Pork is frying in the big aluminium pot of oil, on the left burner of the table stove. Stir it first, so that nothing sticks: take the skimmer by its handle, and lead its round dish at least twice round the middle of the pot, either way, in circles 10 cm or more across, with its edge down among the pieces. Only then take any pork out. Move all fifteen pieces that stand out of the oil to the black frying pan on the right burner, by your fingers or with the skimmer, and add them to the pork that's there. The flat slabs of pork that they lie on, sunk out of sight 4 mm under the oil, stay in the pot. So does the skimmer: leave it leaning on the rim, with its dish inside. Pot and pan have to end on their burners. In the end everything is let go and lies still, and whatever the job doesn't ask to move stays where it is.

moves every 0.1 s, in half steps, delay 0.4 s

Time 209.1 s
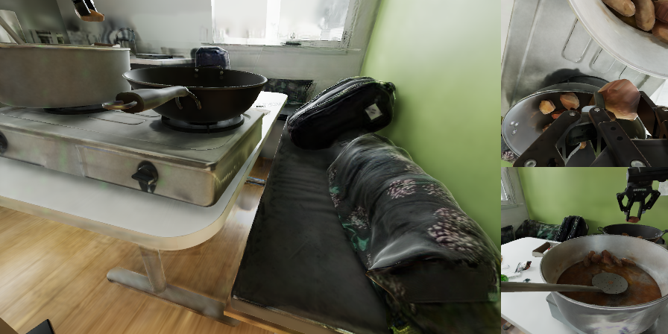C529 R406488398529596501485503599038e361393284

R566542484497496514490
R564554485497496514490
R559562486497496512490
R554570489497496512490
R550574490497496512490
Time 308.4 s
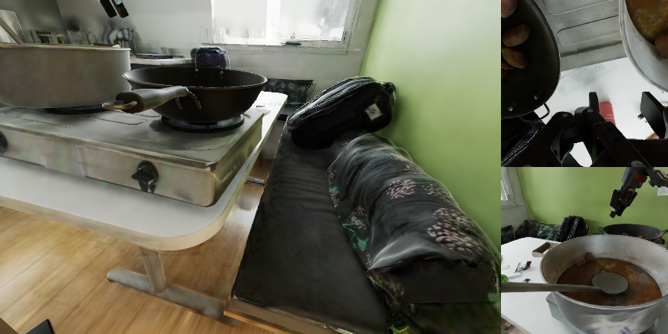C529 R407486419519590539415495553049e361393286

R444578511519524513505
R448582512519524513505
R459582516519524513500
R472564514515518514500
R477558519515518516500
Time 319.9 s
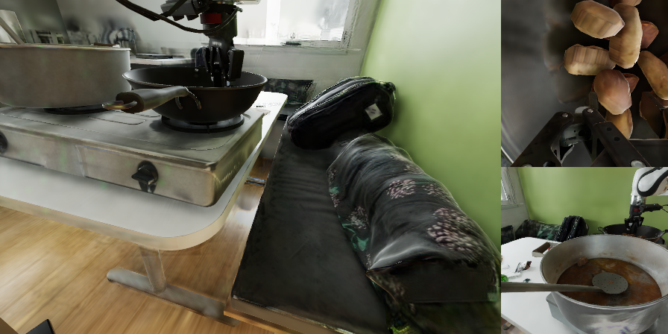C529 R480526389502600504436498577049e407411302

R497498495
R497500495
R497500495
R497500497
hold
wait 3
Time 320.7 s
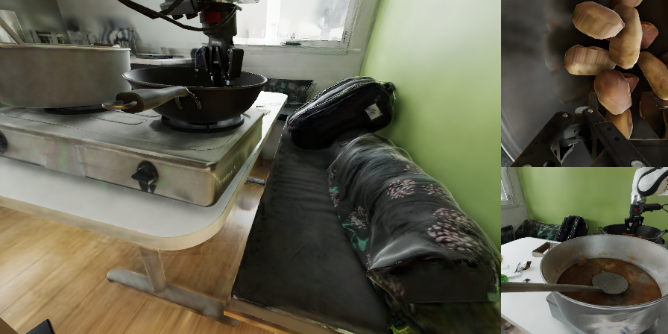C529 R480526389503600504436499577049e407411302

hold
R498472500
R498444500
R480406505
R460376511500498500500
R434384523501498502500
R416402532504498501500
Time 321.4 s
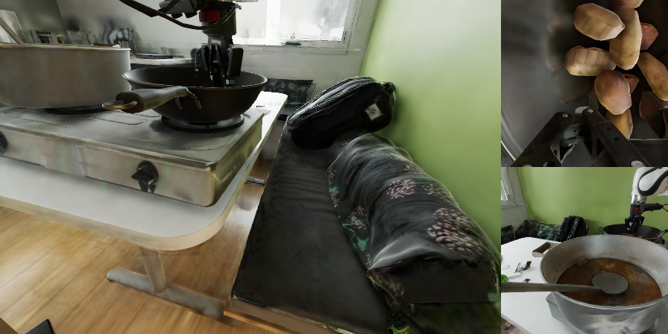C529 R480524389504600504436499577049e405409301

R406436536504498501505
R402464535503498503505
R404480536503498503505
R410486539504498501500
R413486542506498500500
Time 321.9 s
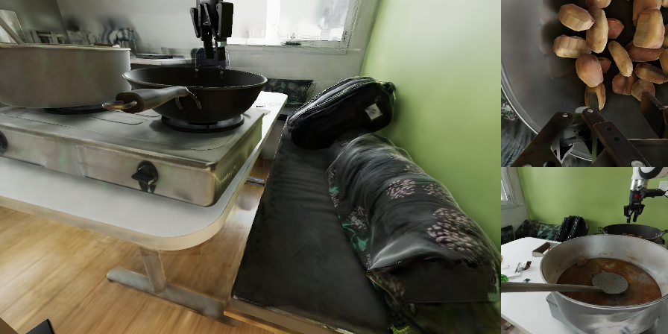C529 R472505394508599507435500576050e396404299

R415484544506500500500
R416482545507500498500
R416480545509498498500
R418480545509498498505
R418480545507498498505
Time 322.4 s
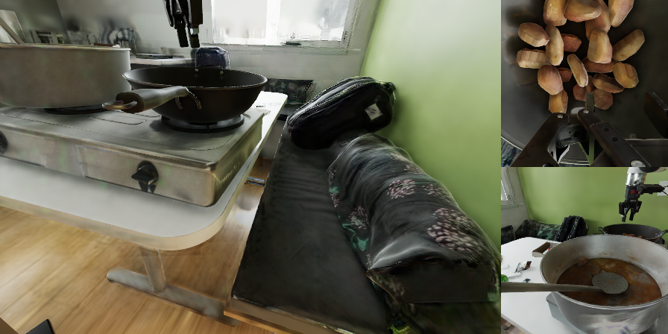C529 R456502402510599508433500574055e387400299

R418480545507498498505
R420478546507498496500
R422478546507498496500
R425478545506498493500
R425480545506498493500
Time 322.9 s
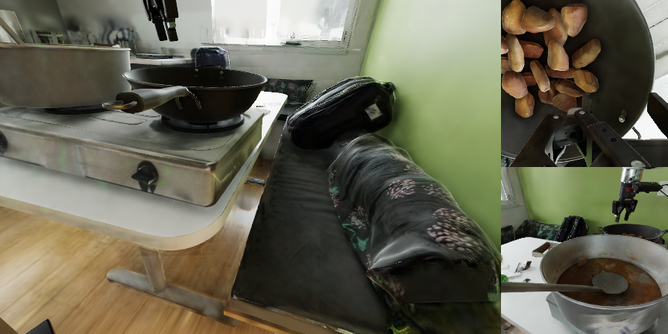C529 R440499410512599512432500573061e381398299

R424480547506498493500
R424482547506498493506
R426482547505498495506
R426488547505498495506
R426492547505498495500
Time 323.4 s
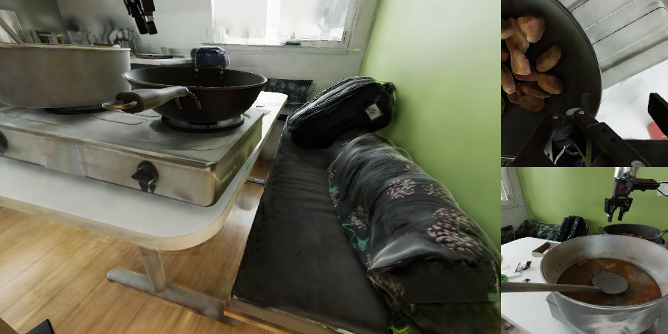C529 R424495419516598516431499572062e376397299

R426500549505498495500
R426506549505498495500
R425518551505496495500
R425528551505496497500
R426538549505496497505
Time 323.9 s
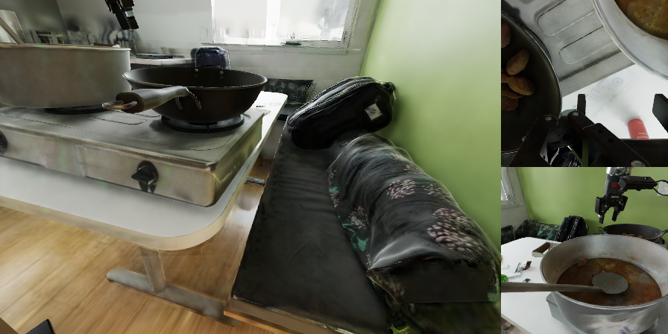C529 R410494426520596519430501571070e374397300

R428546548504498499505
R429550546504498499505
R429554544506498500500
R433556545507498498500
R435558545505498497500
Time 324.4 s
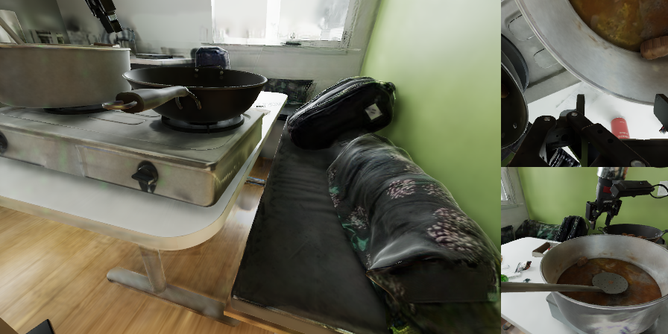C529 R395498432524594522428502570075e373398304

R458542537
R472546536
R488544540504500499500
R491546543
R494536540
